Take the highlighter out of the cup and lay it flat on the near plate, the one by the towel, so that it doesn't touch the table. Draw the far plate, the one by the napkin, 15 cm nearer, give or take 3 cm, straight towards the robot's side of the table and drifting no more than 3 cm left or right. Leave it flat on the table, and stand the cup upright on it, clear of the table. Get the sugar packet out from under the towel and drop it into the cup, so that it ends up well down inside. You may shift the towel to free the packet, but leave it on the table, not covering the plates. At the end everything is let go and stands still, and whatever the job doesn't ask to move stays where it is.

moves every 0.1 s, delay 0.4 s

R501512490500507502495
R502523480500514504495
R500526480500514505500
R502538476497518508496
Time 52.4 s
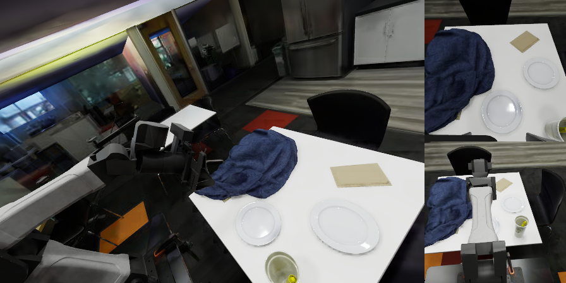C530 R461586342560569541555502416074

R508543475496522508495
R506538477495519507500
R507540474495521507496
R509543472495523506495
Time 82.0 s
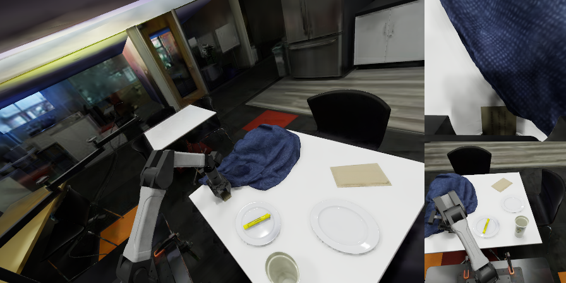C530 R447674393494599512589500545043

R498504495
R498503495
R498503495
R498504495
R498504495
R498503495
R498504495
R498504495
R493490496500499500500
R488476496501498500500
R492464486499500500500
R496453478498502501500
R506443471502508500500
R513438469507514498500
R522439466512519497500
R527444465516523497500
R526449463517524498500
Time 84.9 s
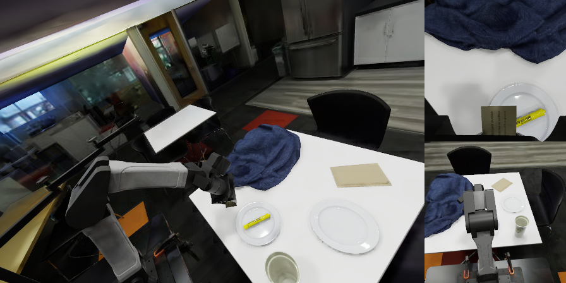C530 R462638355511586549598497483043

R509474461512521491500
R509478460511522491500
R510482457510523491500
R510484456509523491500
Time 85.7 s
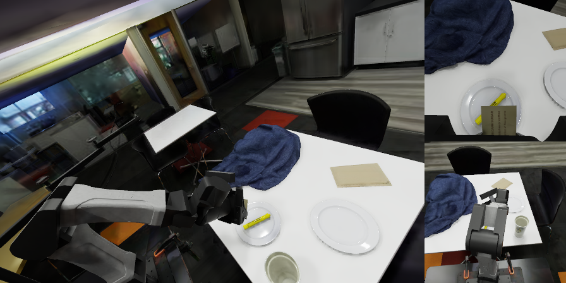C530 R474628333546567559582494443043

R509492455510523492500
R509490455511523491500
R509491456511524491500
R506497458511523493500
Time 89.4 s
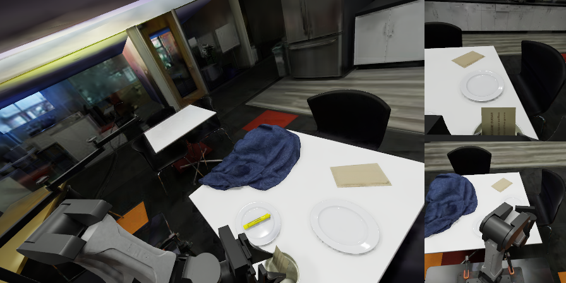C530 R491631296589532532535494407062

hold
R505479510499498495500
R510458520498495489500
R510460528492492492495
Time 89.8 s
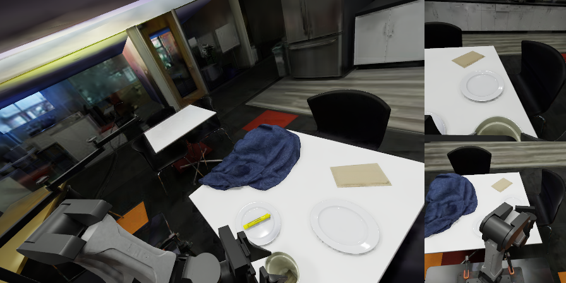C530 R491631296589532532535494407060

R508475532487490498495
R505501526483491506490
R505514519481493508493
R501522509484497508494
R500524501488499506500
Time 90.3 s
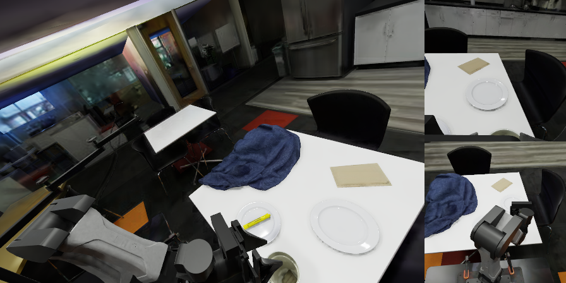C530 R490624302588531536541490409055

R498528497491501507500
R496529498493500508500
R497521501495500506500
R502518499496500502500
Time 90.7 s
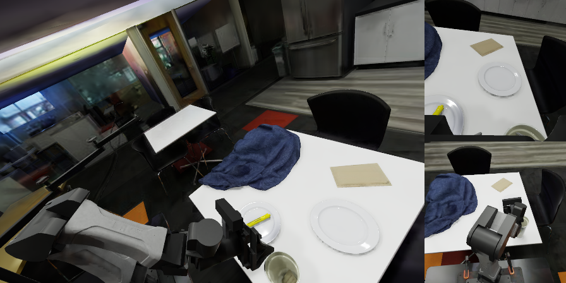C530 R487629308580547537549483415045

R506517497497500499500
R506519496
R502520495499500501500
R500517497
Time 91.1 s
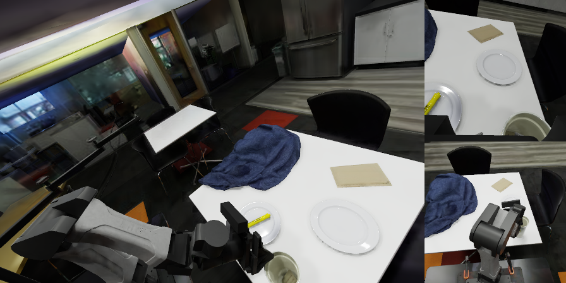C530 R486635307578553533549481415043

R501516498
R502517500499499501500
R503517501499499500500
R502516501
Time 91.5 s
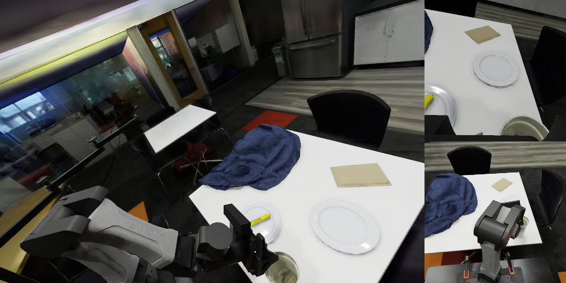C530 R489637306580551532548478415043

R500516501499499501500
R500515501
R498513501
R497513501
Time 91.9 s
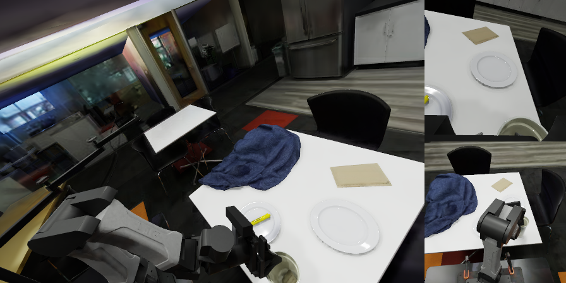C530 R490639305581549532547477415043

R498511501
R498511501
R498511501
R498509501
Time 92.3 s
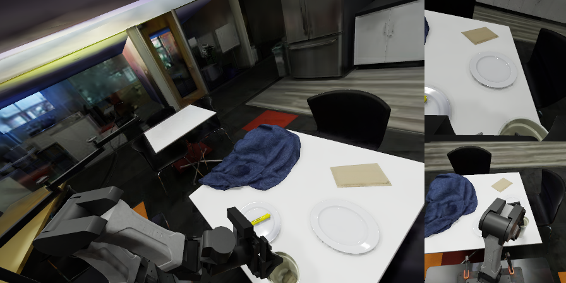C530 R491640305582548532547476415043

R499505501
R500502501
hold
hold
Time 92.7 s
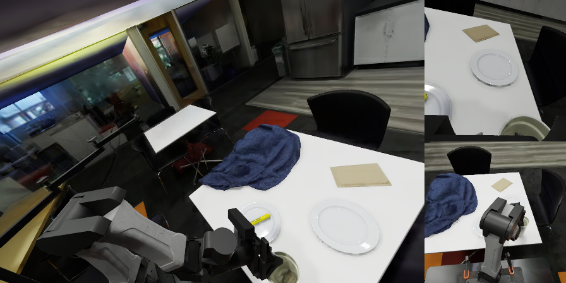C530 R490642305581550532548477415043

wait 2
R500500500500500500495
R500500500500500500495
R500500500500500500490
R500500500500500500490
R500500500500500500490
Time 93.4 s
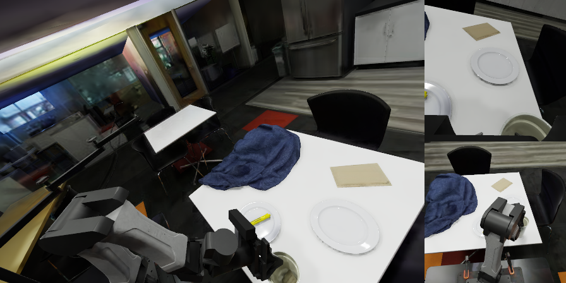C530 R490643305580550532548477415041

R500500500500500500490
R500500500500500500490
R500500500500500500492
R500500500500500500493
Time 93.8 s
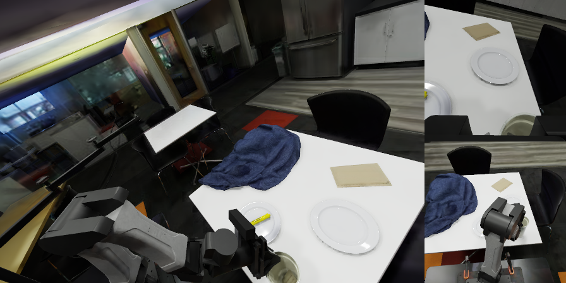C530 R490643305580550532548477415025

R500500500501500500495
R499500500501500500495
R499500501501500500495
R499501501501500501505
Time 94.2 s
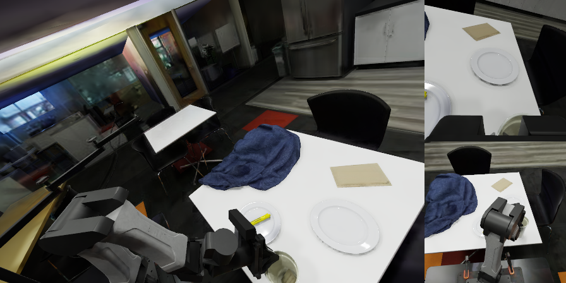C530 R490643305581550532548476415009

hold
hold
hold
R509477503501499495500
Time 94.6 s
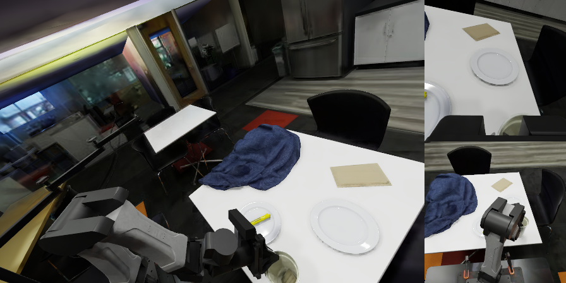C530 R490643305581550532548476415009

R519454505501498489500
R520442510501497490500
R523433514502496490500
R531446523502497493500
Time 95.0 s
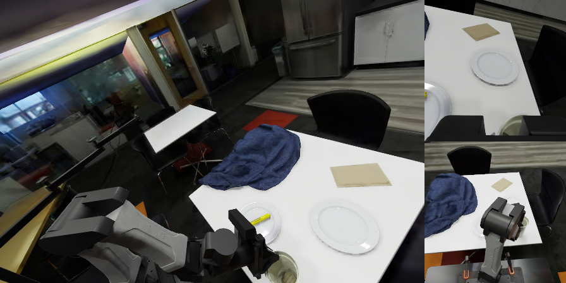C530 R490643305581550532548476415009

R537465531502498497500
R530479525
R531489519501503499500
R535493516500506499500
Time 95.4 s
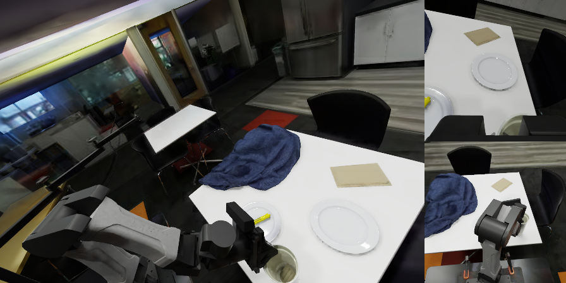C530 R492634307580550533549477416009

R543490521499506498500
R534487516499505497500
R535485514500506496500
R539486515500506496500
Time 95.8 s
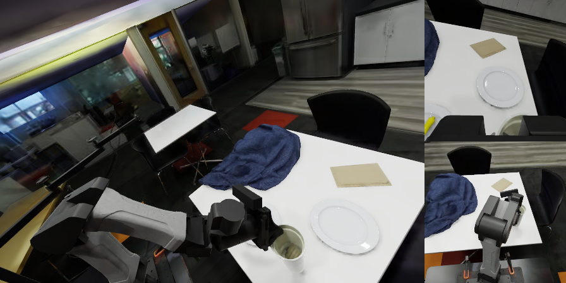C530 R500630316578550537553479417009

R545488521500506496500
R534487517500505496500
R534487517500505496500
R537487518500506496500
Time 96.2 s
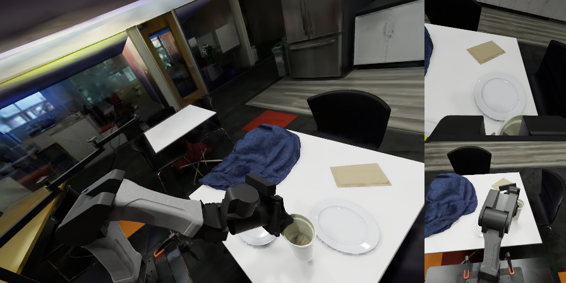C530 R510630322579551535550479416009

R544486522500506495500
R533487518500505496500
R534488517500506496500
R538489518499507497500
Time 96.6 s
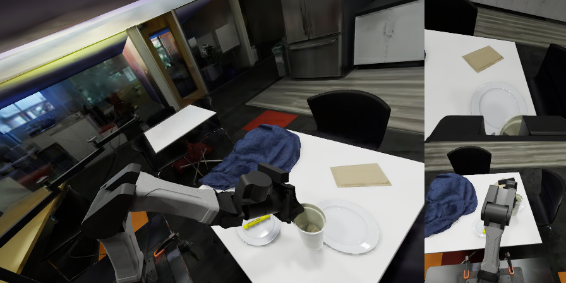C530 R522630329580550532547479415009

R542490521499507497500
R539494518499507498500
R534497512499507498500
R530499506499506498500
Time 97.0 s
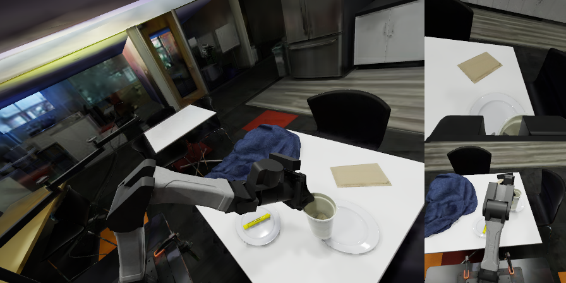C530 R532630335581550529544478413009

R521497502499505498500
R517496502499504497500
R516496503500503497500
R516497503500503497500
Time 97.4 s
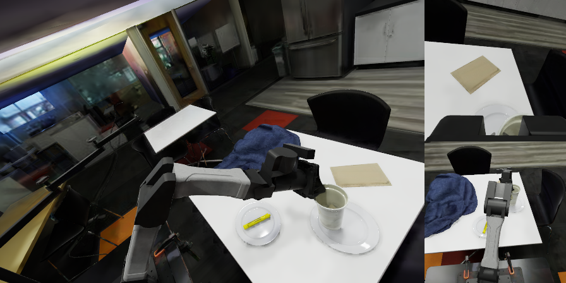C530 R542633340582552525541478412009

R514498503500503497500
R513498502499502498500
R513497502499502498500
R513494502500502497500
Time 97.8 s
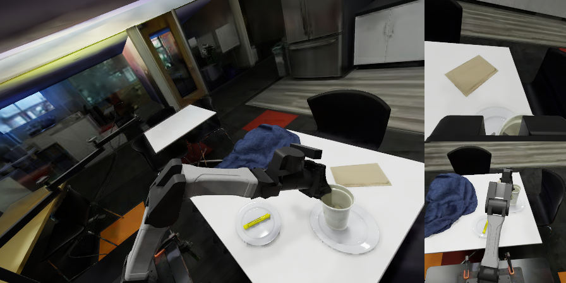C530 R545635340582552523540477411009

R512493502500502496500
R512493502500502497500
R511492501500502497500
R510490501500502497500
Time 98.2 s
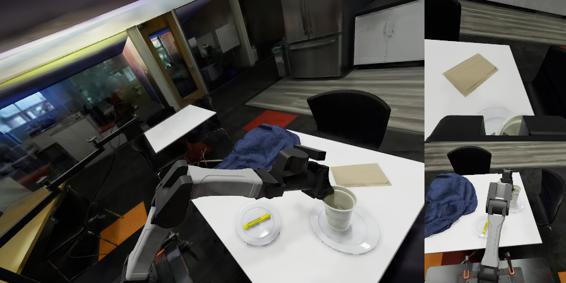C530 R547638341582553523539478411009

R508489501500502497500
R508490501500502497500
R508490500500502497500
R508491500500502497500
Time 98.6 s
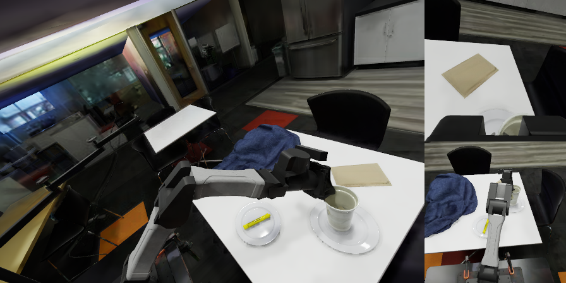C530 R548639341582553523539478411009

R506492500500502497500
R504495500
R502498501
R501498502
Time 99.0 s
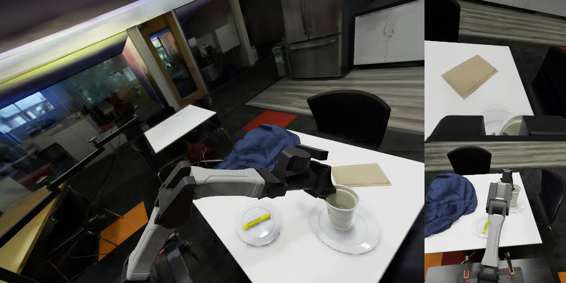C530 R549637341583552522538477411009

hold
hold
hold
hold
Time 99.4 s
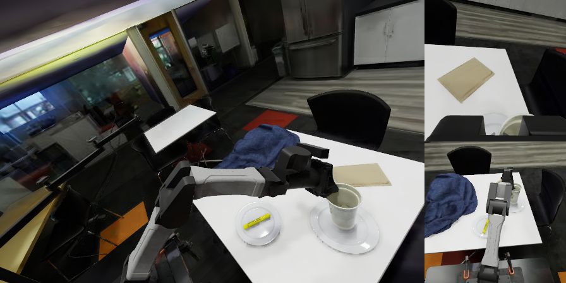C530 R550636341584551521537476410009

hold
hold
hold
hold
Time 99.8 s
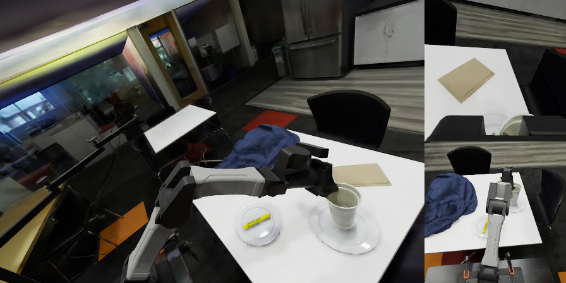C530 R550636341584551521537476410009

R500506500
R500510500
R499514499
R497514499
R496514499
R497514498
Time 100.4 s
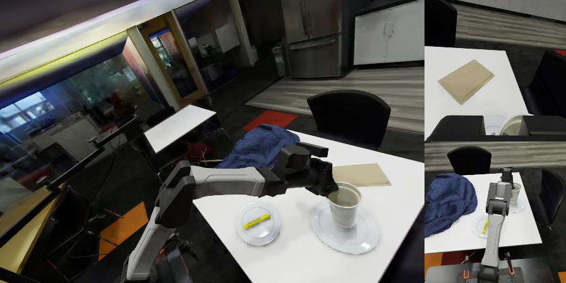C530 R550636342585549521536476410009

R496516498
R495520498499500503500
R494519498499500503500
R494516498499500503500
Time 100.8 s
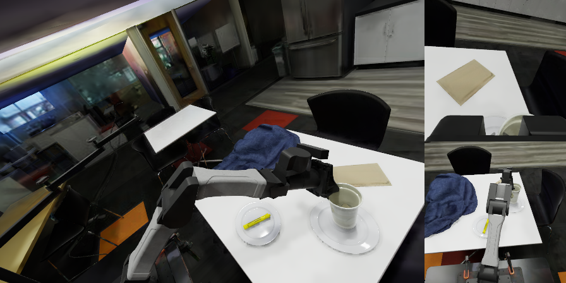C530 R551637342585548521536476410009

R494513497499500503500
R494511498499500503500
R494511498499500503500
R494511498499500503500
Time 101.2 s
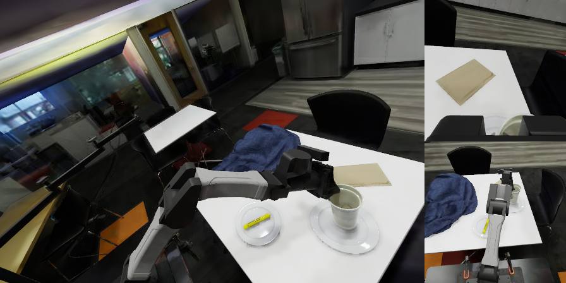C530 R551640342585548521536476410009

R494511498499500503500
R494510498499500503500
R496507498
R498504499
R499502499
R499502499
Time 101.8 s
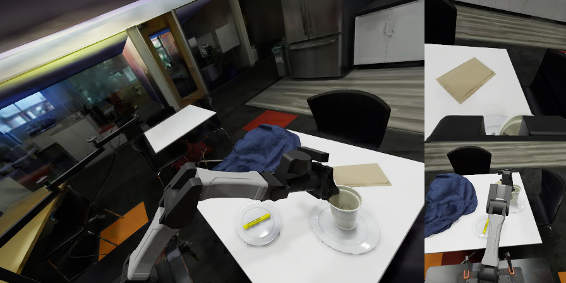C530 R551641342584549521536476410009

hold
hold
hold
R500501500500500500527
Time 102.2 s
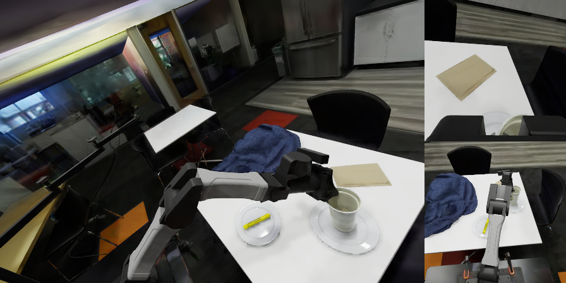C530 R550642341584550521537476410009

R500501500500500500527
R500501500500500500518
hold
hold
hold
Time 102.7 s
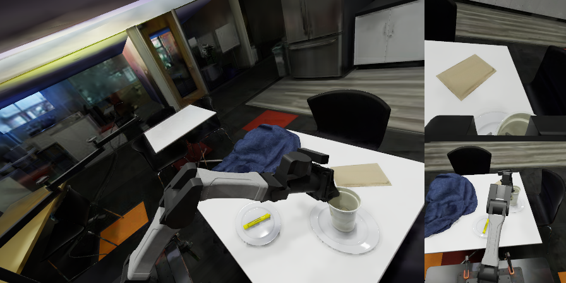C530 R550642341584550521537476410038

hold
R505476502501500496500
R510451503502500492500
R506446496501501496500
R501440488500502498500
R495434483502503496500
R502429488504502491500
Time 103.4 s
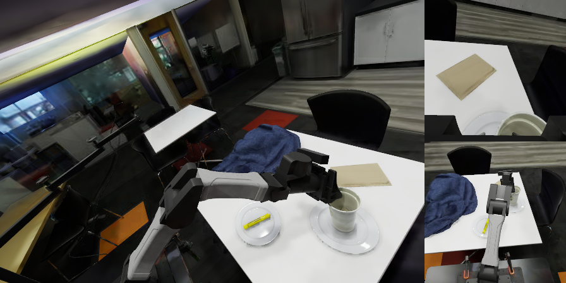C530 R550643341583551521537476410036

R493437482504503493500
R482452478504503497500
R472465475506502498508
R470468476508502497508
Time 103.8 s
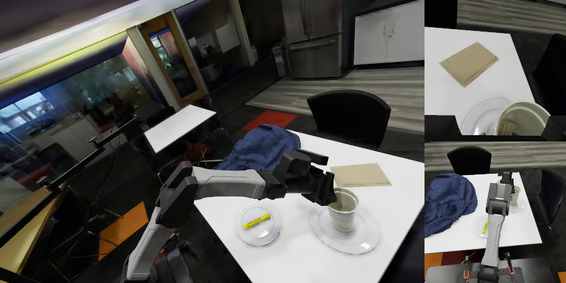C530 R544639339580557519538477410036

R471466478509501495500
R481463486509500494500
R481465488510499493500
R479468487510499493500
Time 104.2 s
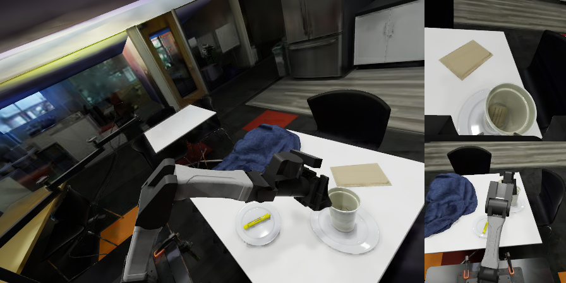C530 R534638331578560517535480409046

R472474482510500495500
R483473487509500495500
R499484492509499494516
R512495497509497493516
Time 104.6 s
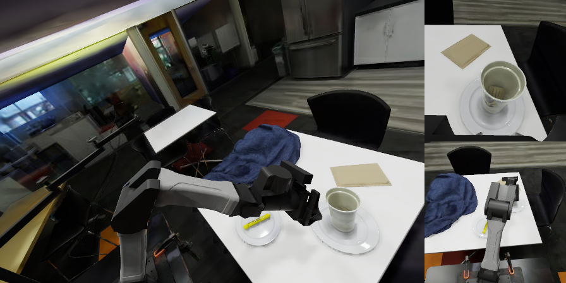C530 R525638326578560519534485407044

R514510496509496495507
R507518496507497499500
R507529498506496501511
R515526501507495498511
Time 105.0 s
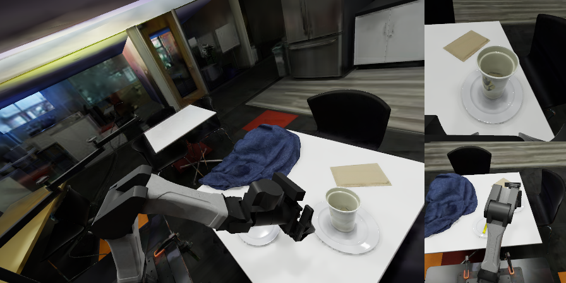C530 R519638321579557522533491406058

R521527502507495497500
R525521509506494496500
R529507516506494494500
R530496520505494492500
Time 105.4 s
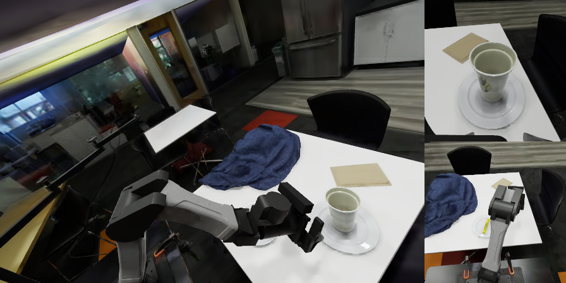C530 R522649320579554527535496406073

R526487516505495492500
R524489514504496493500
R523491512503497494500
R523492511502498494500
